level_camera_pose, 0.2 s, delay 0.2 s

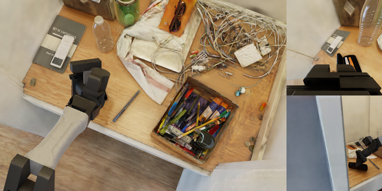R -236 940 283, -49 57 66, 87 40 30, 0. Camera 1007, 0 97 25, 100 0 0
R441735321451557566587540530000

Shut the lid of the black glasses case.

R448735324455556570588539526000
